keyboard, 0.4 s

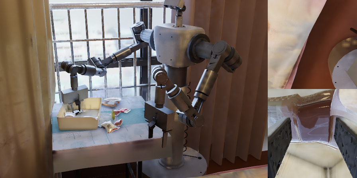R -389 833 1860, -6 97 23, -86 7 -51, 42. L 112 724 1272, -3 100 0, -57 -2 82, 94. Camera 860, 0 34 94, 100 0 0

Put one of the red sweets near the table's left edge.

R> d2 r12 s3
